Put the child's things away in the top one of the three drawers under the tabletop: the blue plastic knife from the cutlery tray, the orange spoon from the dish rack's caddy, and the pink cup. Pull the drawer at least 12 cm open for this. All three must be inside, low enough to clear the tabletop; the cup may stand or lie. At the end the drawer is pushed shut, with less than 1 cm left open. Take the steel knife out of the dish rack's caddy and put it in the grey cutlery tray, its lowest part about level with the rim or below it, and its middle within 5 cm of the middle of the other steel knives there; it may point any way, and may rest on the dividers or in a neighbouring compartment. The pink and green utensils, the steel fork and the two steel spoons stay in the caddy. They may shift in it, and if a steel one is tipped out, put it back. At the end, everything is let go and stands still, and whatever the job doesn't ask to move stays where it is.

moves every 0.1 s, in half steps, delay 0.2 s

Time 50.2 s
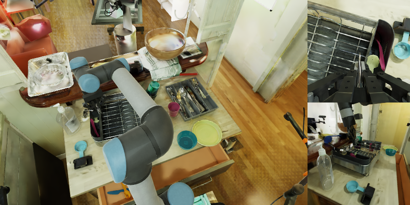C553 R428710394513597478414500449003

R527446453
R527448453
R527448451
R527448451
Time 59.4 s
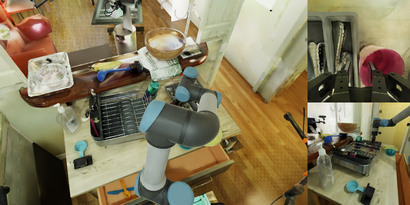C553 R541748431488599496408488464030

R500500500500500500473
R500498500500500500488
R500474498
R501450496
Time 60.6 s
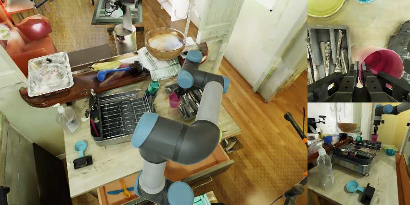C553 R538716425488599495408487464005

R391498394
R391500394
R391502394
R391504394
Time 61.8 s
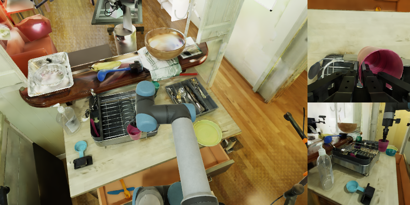C553 R482713369489599495407488464004

R407522383
R414530378
R430542372
R441552370
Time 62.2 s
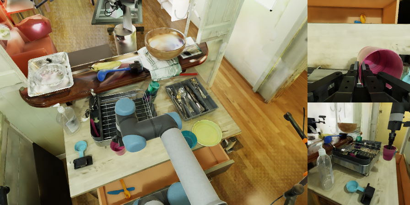C553 R464717348489599495407488464004

R459564370
R471570371
R480578377
R483584385
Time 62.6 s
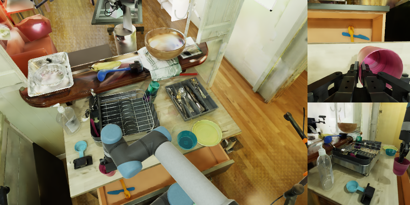C553 R454727325489599495407488464004

R489594422
R495600450
R498606481
R500606492
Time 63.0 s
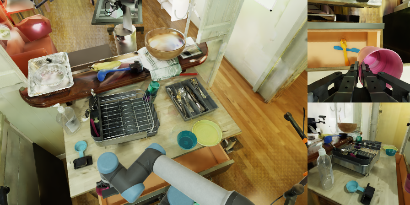C553 R451740307488599496408488464004

R500608500
R500608500
R500610500
R502610500
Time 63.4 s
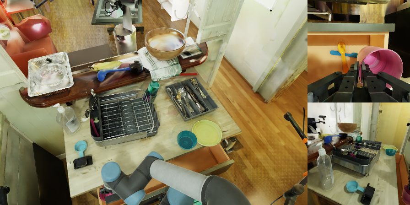C553 R450762305488599496408487464004

R502608498
R500608500
R500606500
R500604500
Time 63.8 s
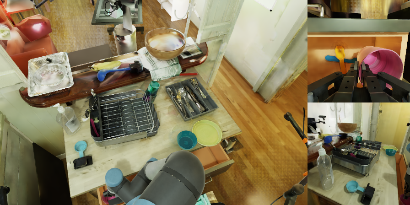C553 R450781305488599496408487464004

R502580498
R502558498
R500534500
R500530502
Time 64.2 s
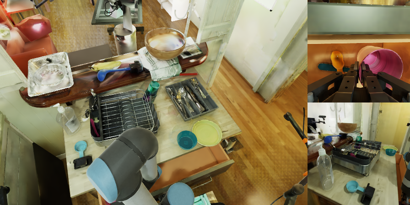C553 R450798305488599496408488464004

R497516503
R498508502
R497500503
hold
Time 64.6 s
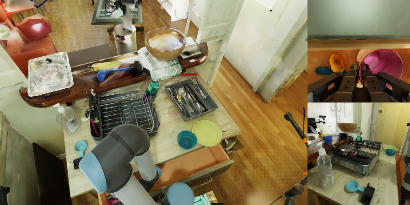C553 R451803305489599495407488464004

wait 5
R500476500500500500520
R500452500500500500520
R498426500500500500519
R498422498500500498507
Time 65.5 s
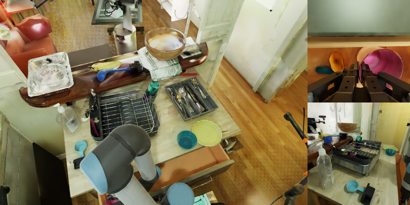C553 R450801305489599495407488464011

R496402489504500493500
R493388484507500489500
R490374463511500486500
R489374446514500483500
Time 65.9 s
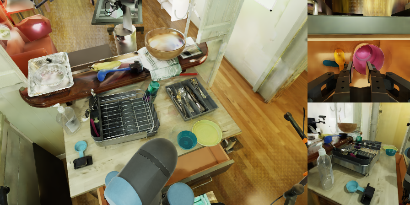C553 R450786304492600496407491464024

R495416403520498482500
R501458375526498485500
R504514370529498490500
R503536388528498492500
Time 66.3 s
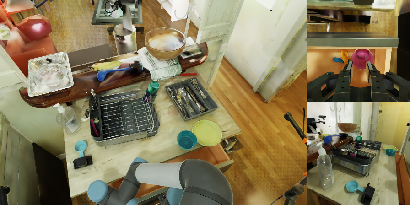C553 R449767292503600506407505463024

R499572438526498495500
R495590478523498499500
R494586507516498502500
R497568505512498501500
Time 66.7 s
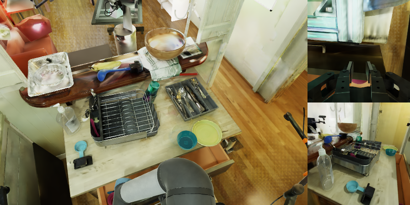C553 R449775275507597523408515464024

R502534502506498501500
R502516500
hold
hold
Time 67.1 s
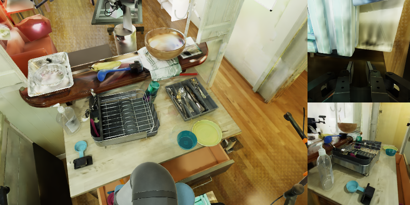C553 R448786276506595530408517464024

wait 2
R502502502506498501500
R500504508512498503500
R499504512510498502500
R497504514
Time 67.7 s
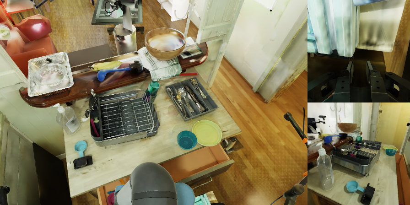C553 R448786276505595532408517464024

R497502514
R497502514
R497500514
R495502513502500500500
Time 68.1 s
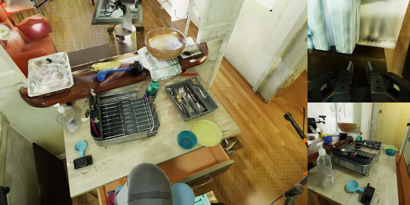C553 R448786279504594535408517464024

R494502517504500501500
R493504521507500504500
R492504529509498504500
R488506534511498505500
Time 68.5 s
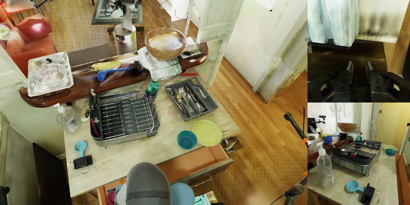C553 R447786281503593536408517464024

R486506546515498505500
R482508555517498506500
R477510569523496507500
R472512578525496508500
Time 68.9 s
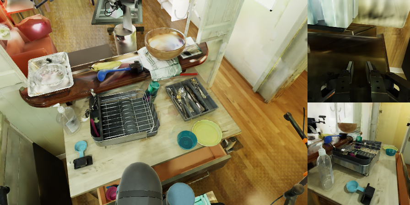C553 R444787287500590543408517464024

R471514584526496510500
R471512586526496510500
R474512580527496508500
R475512576525496508500
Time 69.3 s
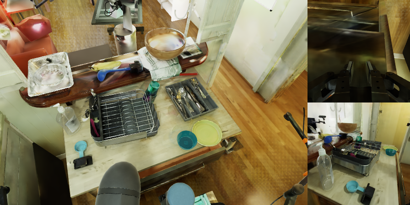C553 R439789301493583556408517464024

R478510563519496506500
R480508553513498505500
R485504538506498501500
R490502528
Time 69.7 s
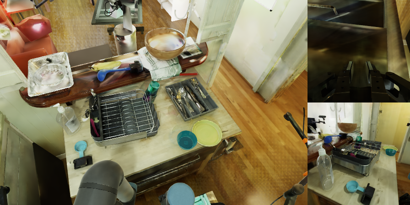C553 R434791313487573567408517464024

R493500521
R494500517
R495500511
R497500505
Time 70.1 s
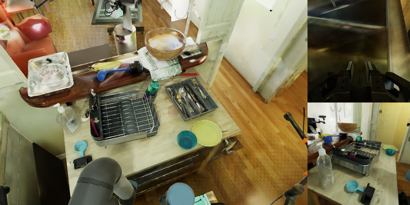C553 R433791318487572568409518463024

hold
hold
hold
R507490479500502500540
R516480456500502500540
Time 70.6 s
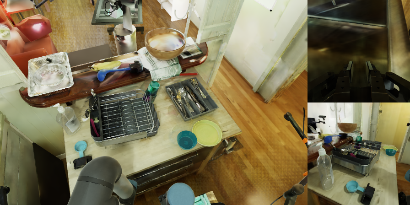C553 R432791319487572568409518463024

R528462430498500502540
R532452421496500501540
R532428429482500500535
R527412444471502500523
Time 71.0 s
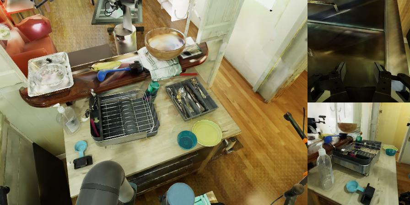C553 R435789313487572568408518464050

R522398466459504499511
R517396477455504500500
R515392487451504499500
R513392489451504499500
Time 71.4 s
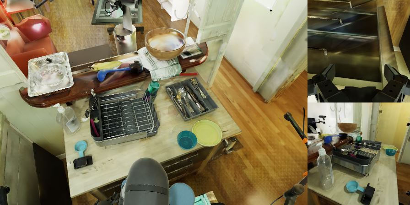C553 R440772301489584553408511463085

R510414490461504500500
R508436493473502500500
R503468497487500501500
R500484498
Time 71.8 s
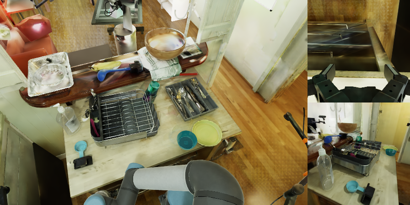C553 R442756299491595529407502463085

hold
hold
hold
hold
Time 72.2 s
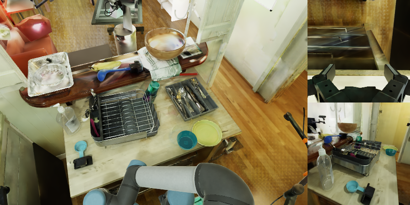C553 R443752299491597524407500463085

hold
hold
hold
hold
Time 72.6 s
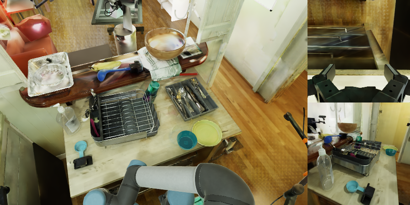C553 R443752299490597524407500463085

hold
hold
hold
hold
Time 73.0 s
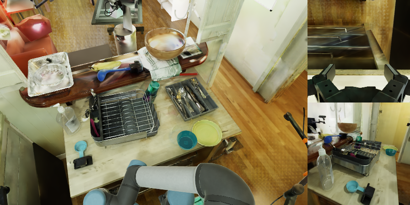C553 R443752299490597524407500463085

hold
hold
hold
hold
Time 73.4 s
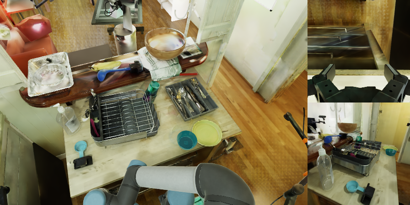C553 R443752299490597524407500463085

done
